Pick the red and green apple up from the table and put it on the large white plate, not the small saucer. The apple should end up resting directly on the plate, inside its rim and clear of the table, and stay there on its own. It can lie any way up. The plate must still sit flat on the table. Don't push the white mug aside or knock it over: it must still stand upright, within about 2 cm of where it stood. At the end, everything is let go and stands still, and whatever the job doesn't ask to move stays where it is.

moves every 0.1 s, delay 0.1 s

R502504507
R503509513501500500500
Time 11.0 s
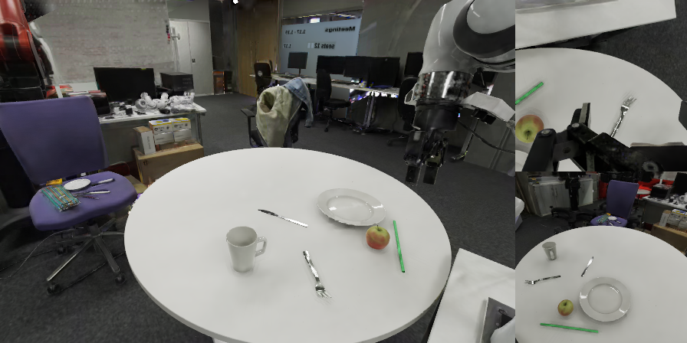C526 R589567361488595471422473444088e668479287

R506517525503500499500
R509524536504499498500
R513534547506499497500
R515540554507499496500
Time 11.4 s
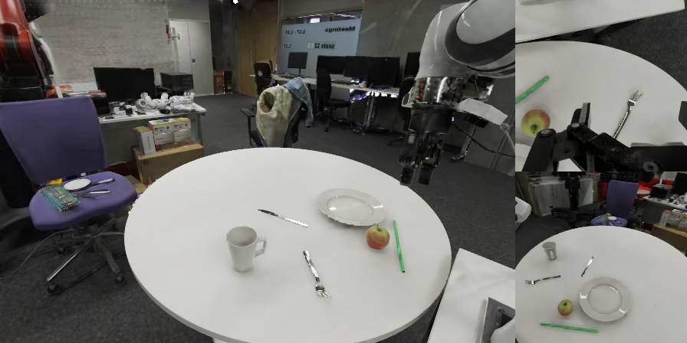C526 R591572369489596474421476444088e664476291

R516546557509498495500
R516550559510498495500
R516553557510498494500
R516555556511498494500
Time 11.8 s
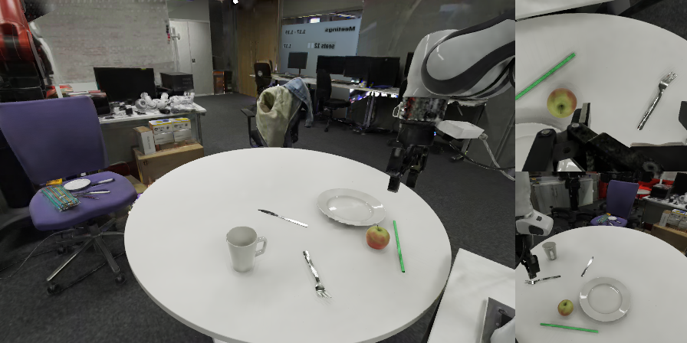C526 R594585386492598484420484442088e654471302

R515558553510498494500
R515560550510498494500
R514562544509498495500
R513563540508497495500
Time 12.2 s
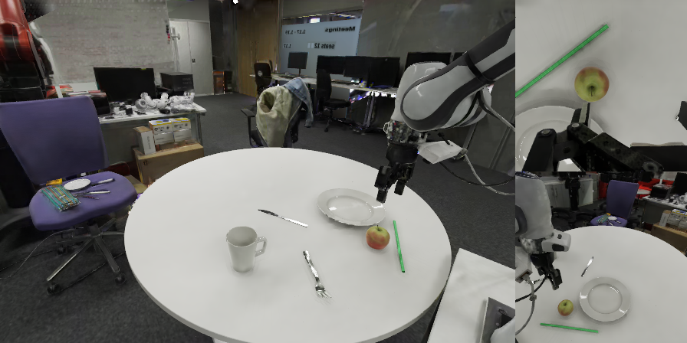C526 R598604402497600496419495442088e641468319

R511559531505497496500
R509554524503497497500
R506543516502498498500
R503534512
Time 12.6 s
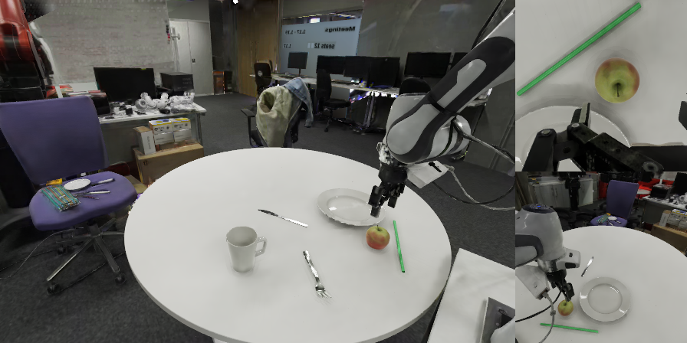C526 R600618407500600499420499441088e631470331

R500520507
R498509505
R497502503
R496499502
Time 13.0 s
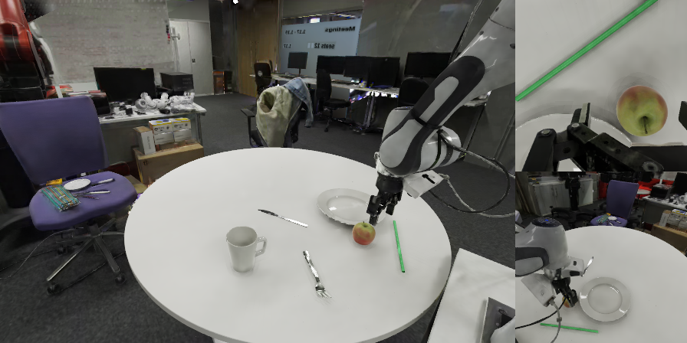C526 R601624409501600499420501441088e625472338

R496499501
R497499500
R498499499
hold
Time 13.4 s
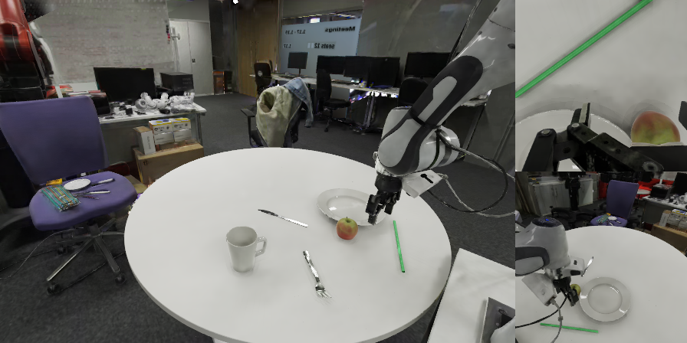C526 R600623409501600500420500440088e625472338

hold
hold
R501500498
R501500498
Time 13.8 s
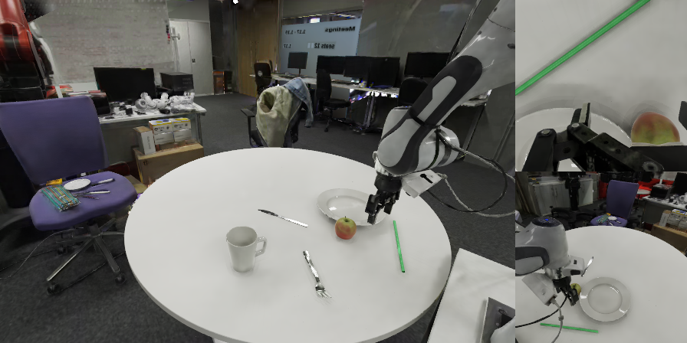C526 R600623409500600500420500439088e625472338

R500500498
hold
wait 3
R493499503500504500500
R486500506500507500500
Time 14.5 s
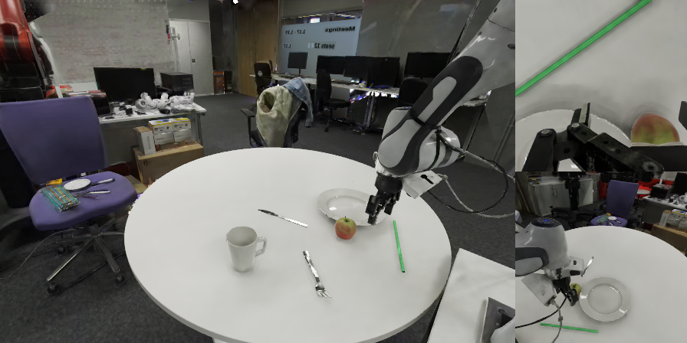C526 R600624409500600500420500440088e625472338

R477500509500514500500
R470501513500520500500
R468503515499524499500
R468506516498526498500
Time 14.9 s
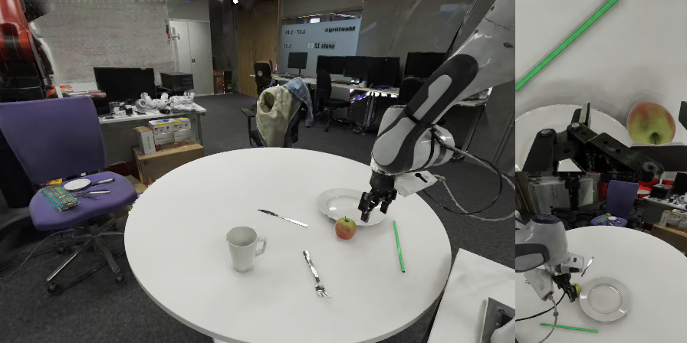C526 R593622411498600502412499452088e623472338

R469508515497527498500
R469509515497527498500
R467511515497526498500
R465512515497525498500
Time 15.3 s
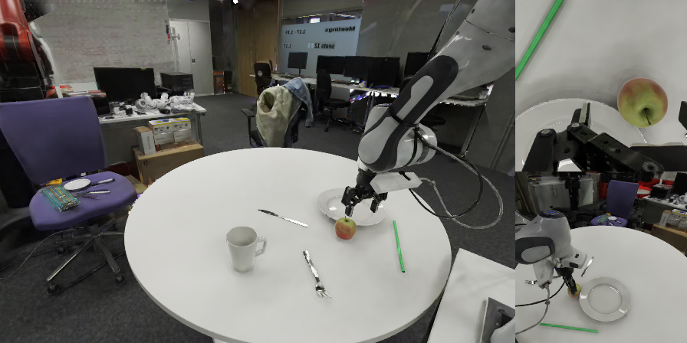C526 R585623415498600503403498475088e618474341

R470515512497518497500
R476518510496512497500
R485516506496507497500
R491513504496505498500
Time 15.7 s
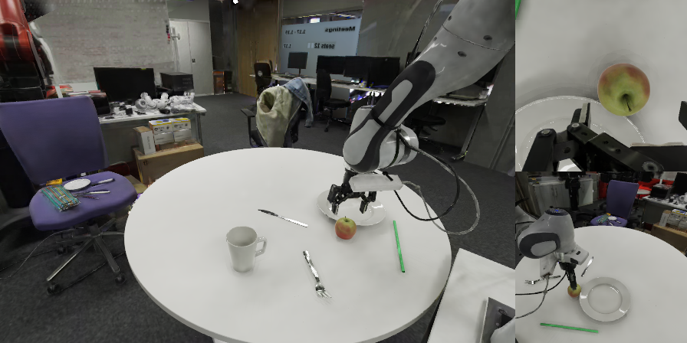C526 R578625418498600503401498488088e613476343

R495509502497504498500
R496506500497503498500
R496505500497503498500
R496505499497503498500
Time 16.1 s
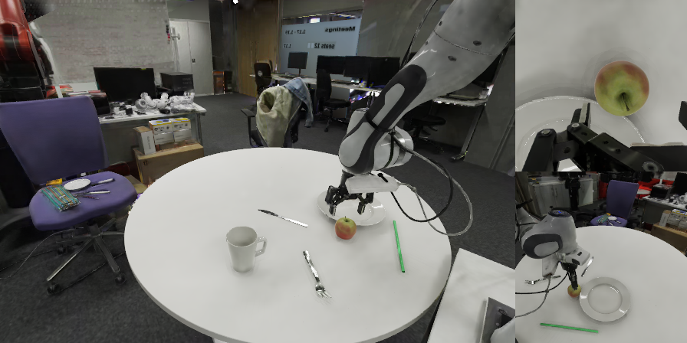C526 R577626419498600502401499489088e611478345

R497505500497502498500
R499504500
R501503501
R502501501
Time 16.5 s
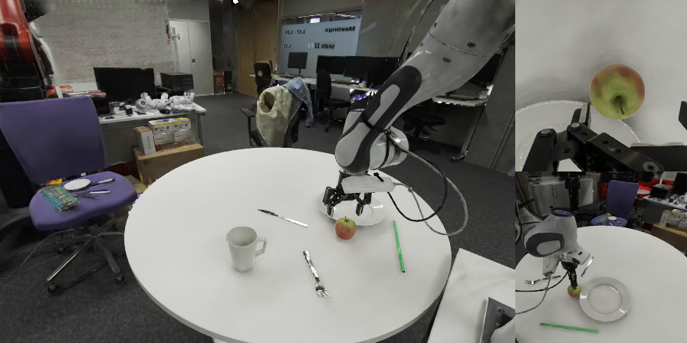C526 R576627418500600500400500491088e610478346

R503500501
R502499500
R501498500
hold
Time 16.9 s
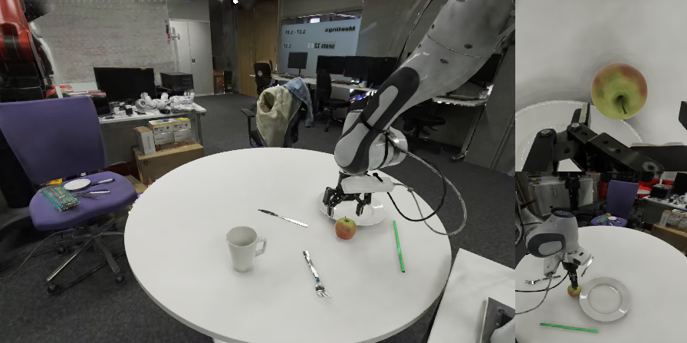C526 R576628419500600499400500491088e610479347

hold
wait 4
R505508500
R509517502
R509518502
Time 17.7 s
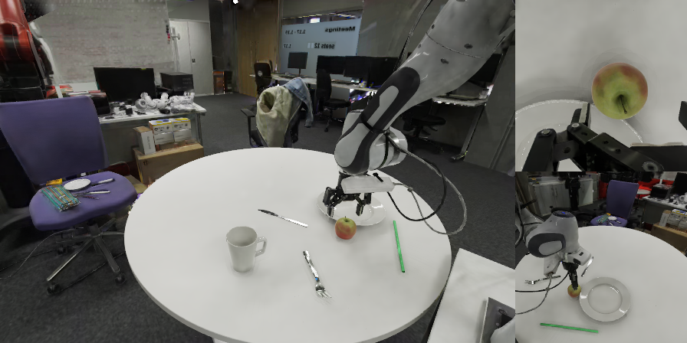C526 R577628419501600499400501491088e610479347

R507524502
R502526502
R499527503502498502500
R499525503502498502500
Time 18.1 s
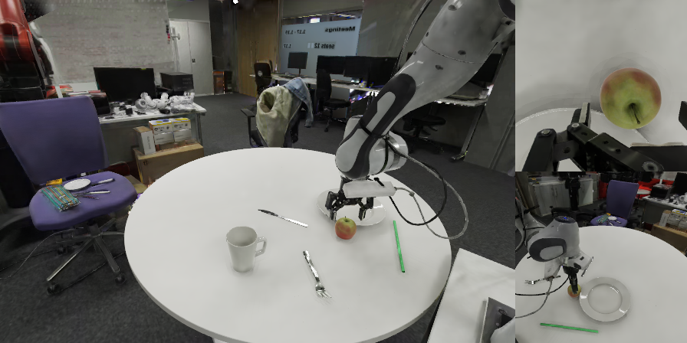C526 R579633418501600498400501493088e608481350

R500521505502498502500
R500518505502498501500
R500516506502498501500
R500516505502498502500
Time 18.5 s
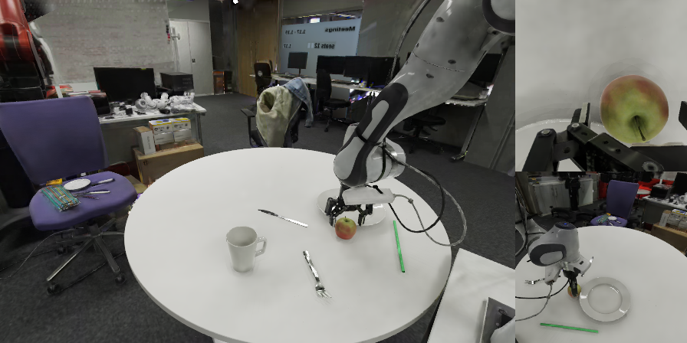C526 R579637417502600498400501492088e606483352

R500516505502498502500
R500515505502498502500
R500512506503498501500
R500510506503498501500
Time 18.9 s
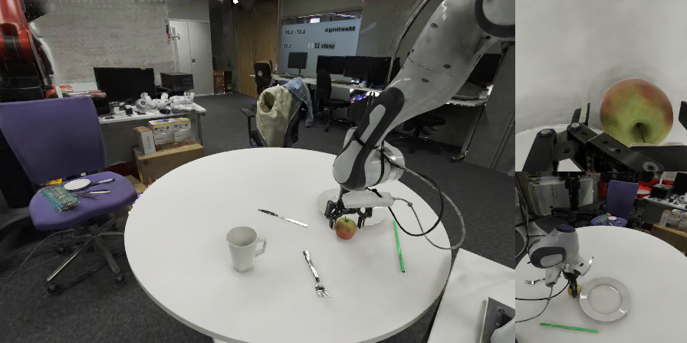C526 R579640417501600498400501492088e606484353

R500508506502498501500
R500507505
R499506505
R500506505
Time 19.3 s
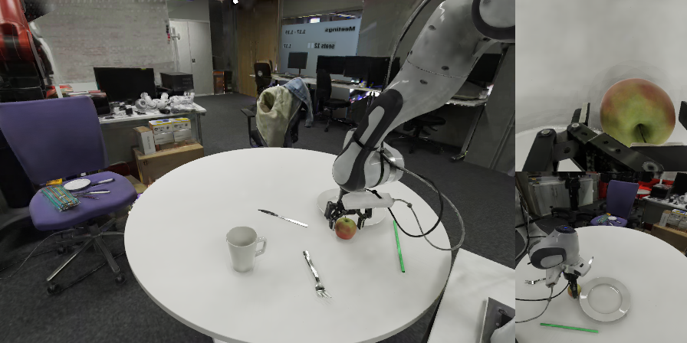C526 R579640418501600498400501492088e605485354

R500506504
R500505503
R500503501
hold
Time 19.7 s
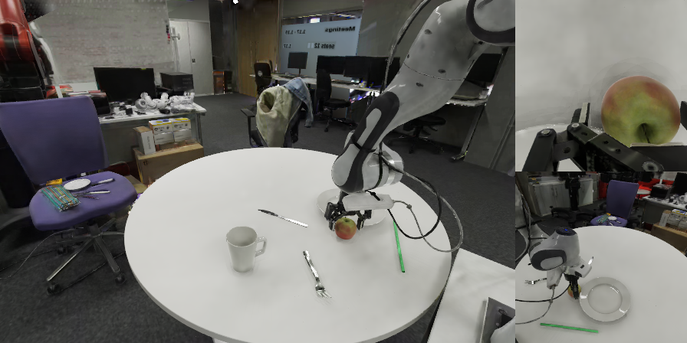C526 R579642419500600499400500491088e604486355

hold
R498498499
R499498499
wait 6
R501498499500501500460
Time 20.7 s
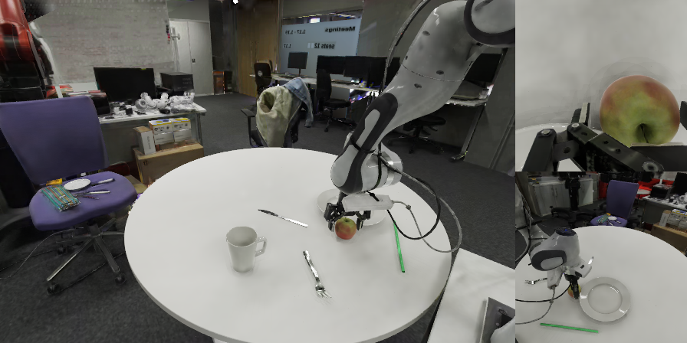C526 R579642419500600500400500490088e604486355

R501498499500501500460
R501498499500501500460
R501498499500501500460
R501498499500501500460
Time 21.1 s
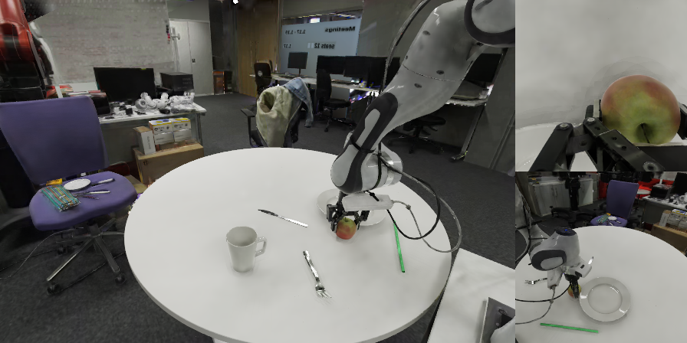C526 R579642419500600500400500491066e604486355

R501498499500501500460
R500489498500500500460
R500480497500500500460
R501464500
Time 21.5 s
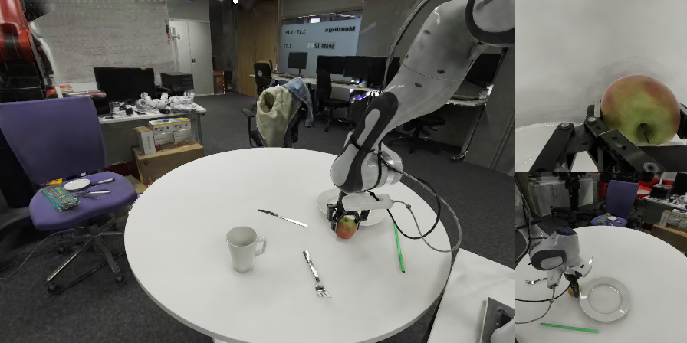C526 R579640419500600501400500491066e605485353

R503451502
R512446518
R521445532
R530461550
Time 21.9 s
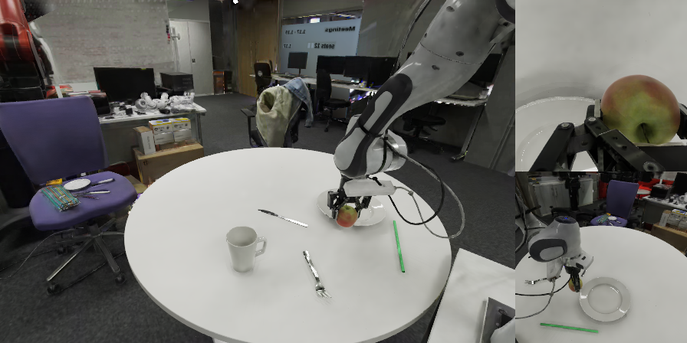C526 R580627423499600501400499491066e610480349

R535478563
R537501570
R536518573498498497490
R528533565498498497490
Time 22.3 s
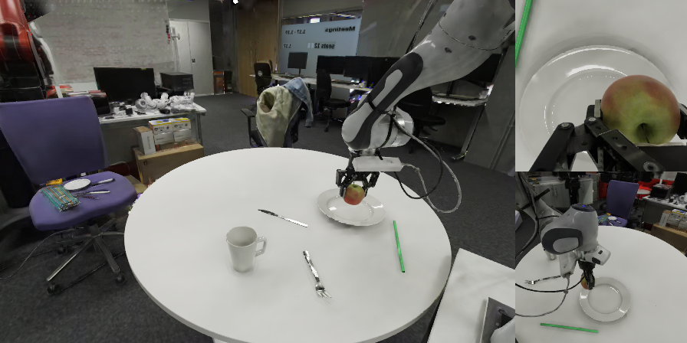C526 R590619441498600502400498493066e613480352

R521542558498497498490
R512543544498497498490
R506540533497497499490
R501529522498497500490
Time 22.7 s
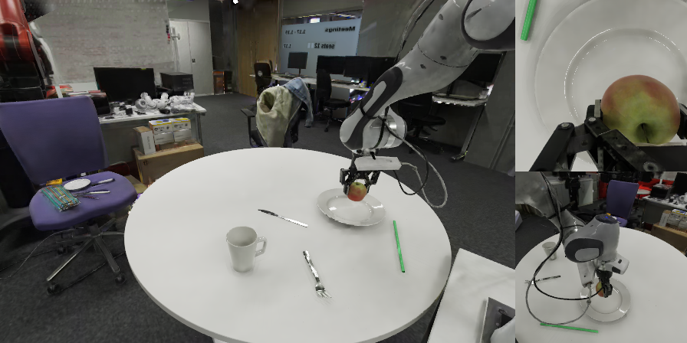C526 R597628454500600502400500493066e610488362

R498519515498497500490
R498511510498498501490
R498507508
R499507506
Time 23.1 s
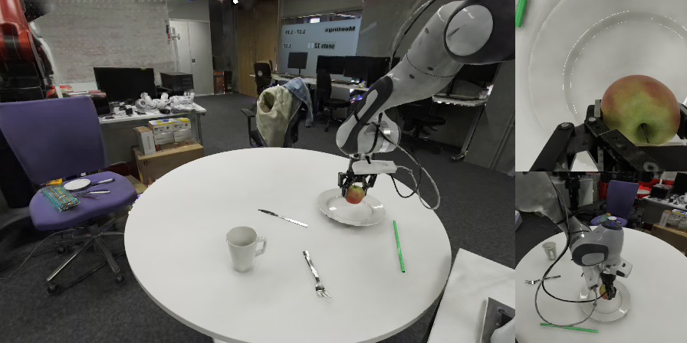C526 R596631456501600502400501493066e609492366

R500507504498498501490
R500508503
R500506502
R500504502
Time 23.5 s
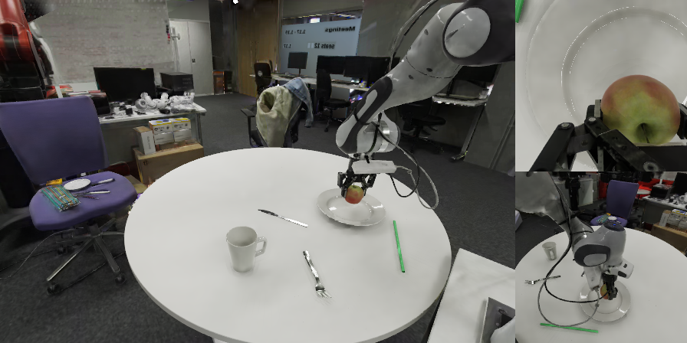C526 R597632457500600500400500492066e609493367

hold
hold
hold
R500498499
